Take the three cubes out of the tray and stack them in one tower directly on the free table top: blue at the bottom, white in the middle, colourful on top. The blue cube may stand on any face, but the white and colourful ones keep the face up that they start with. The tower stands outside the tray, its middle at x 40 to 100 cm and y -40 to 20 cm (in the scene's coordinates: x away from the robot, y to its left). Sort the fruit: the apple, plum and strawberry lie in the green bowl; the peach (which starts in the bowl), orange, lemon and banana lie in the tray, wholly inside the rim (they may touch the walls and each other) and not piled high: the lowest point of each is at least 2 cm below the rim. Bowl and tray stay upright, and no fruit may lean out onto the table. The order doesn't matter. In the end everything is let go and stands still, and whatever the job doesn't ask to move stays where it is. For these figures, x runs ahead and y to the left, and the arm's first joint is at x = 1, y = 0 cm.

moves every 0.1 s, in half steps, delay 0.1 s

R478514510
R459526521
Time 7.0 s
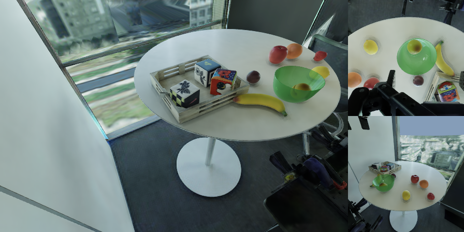C547 R622529365493600505423497437088e658466245

R435540532499502498500
R419548540
R412552544499506498500
R434538534
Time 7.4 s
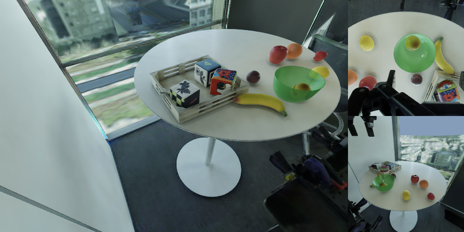C547 R615534368494600505423498436088e656464249

R434536534
R431534536498506501500
R422536541498506501500
R437526535
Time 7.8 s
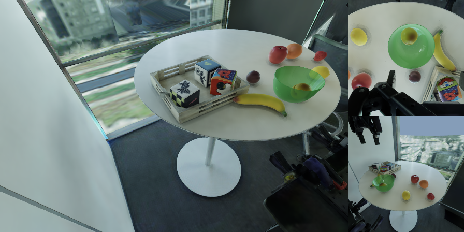C547 R606541372495600504422498437088e652460257

R433528540
R428530543
R418534546500506500500
R434524537500506500500
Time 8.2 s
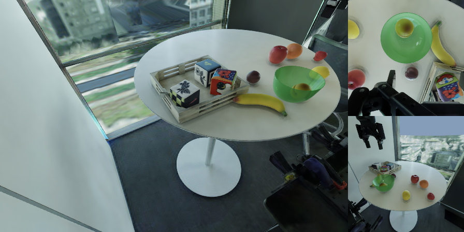C547 R596547377495600504421499438088e648458266

R430528539498506501500
R426530544498506501500
R417534548498506501500
R433526540
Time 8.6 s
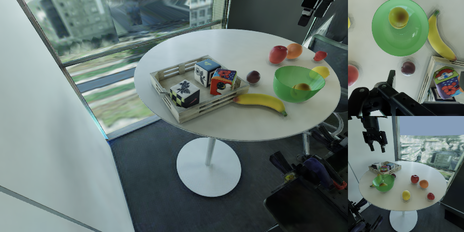C547 R588552380496600503421499439088e643457273

R429530542
R424534545498506501500
R414538548500506500500
R430528539500506500500
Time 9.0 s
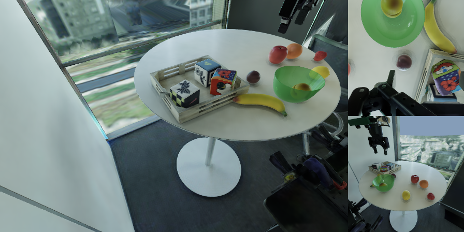C547 R580557385497600503420499440088e637456282

R427532541498506501500
R426532544498506501500
R417536548498506501500
R431528541
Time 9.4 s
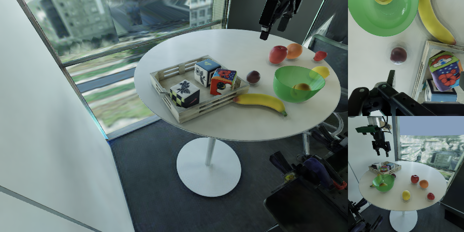C547 R570563390498600502419499441088e631457291

R427532541
R422536546498506501500
R414540548500508500500
R428530540500506500500
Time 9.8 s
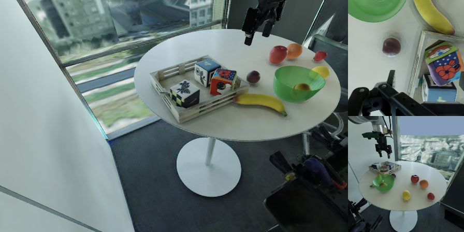C547 R562568394498600501419499442088e625460298

R428534543
R425534546500506500500
R418538550499506498500
R432530542
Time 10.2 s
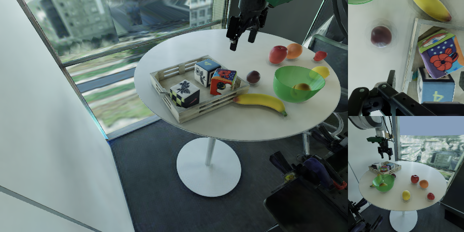C547 R553574398498600501418499443088e619463306

R429534544
R430536546
R430534546501506497500
R438530541501506497500
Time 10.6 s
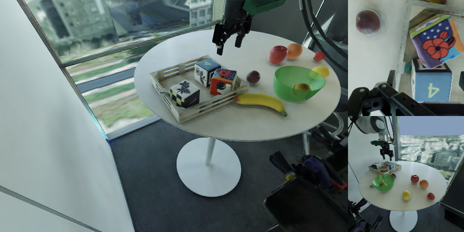C547 R544580402498600500417498444088e613468313

R445526537
R452520533
R460514531
R466510526
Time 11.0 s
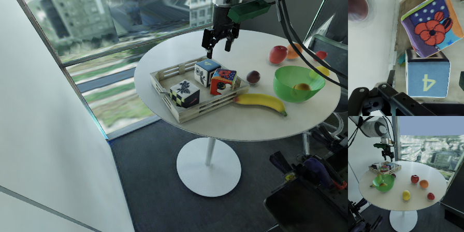C547 R536584406498600500416498445088e607473319

R471508523
R479504516500502496500
R483502514499502494500
R482502512499502494500
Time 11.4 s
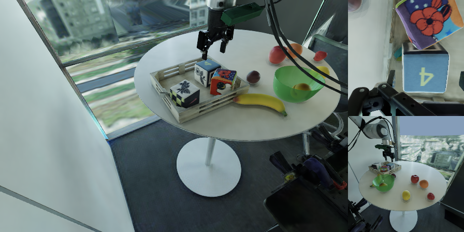C547 R533587408498600500416498445088e605476321

R482502512500504496500
R480504513
R484504513
R490500510
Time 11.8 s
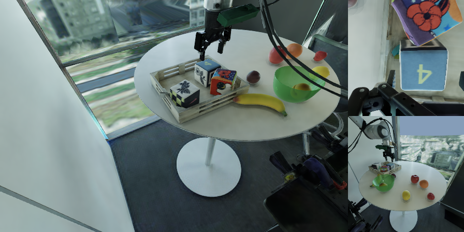C547 R531588409498600500416498446088e604478322

R493498508
R495494507
R496494505
R497494504
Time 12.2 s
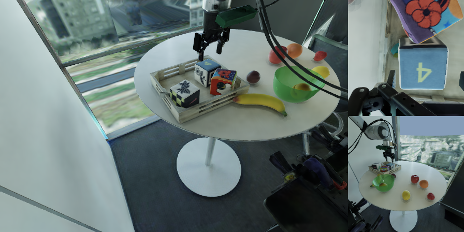C547 R530588410498600500416498446088e603479323

R497496504
R497498502
hold
hold
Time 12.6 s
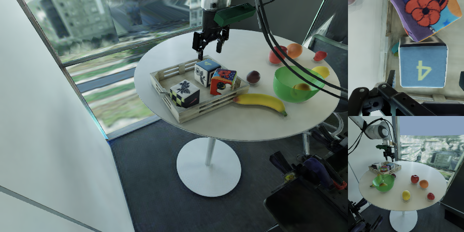C547 R530587410500600500415500447088e602479323

hold
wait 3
R497518504500496500500
R494538506
R494554506500494500500
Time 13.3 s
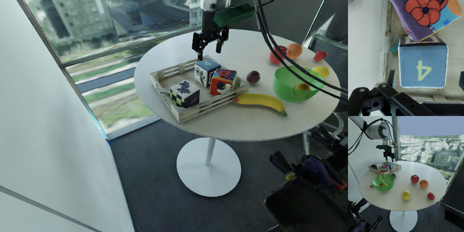C547 R529588410500600500415500447088e602480324

R493560508
R492552511501494502500
R492542511504494503500
R491532512505494504500
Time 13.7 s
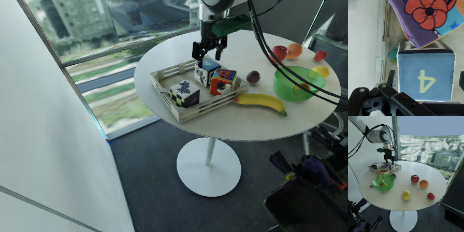C547 R530596410502600498416501446088e600483326

R492524511505496504500
R493520508503496505500
R495520507502496503500
R495520507503496505500
